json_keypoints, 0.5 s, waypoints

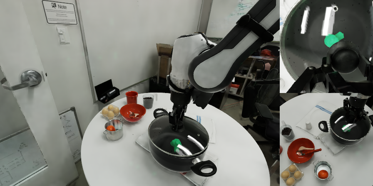R 582 62 163, -5 -2 -100, 4 100 -2, 47. Camera 454 509 533, 51 -73 -46, -81 -58 1
{"arm": {"points": [587.6, 64.1, 282.4, 580.5, 28.7, 163.1, 583.2, 95.5, 161.9]}}

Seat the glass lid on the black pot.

{"arm": {"points": [585.1, 64.3, 270.3, 584.4, 51.2, 150.2, 585.5, 78.3, 150.3]}}
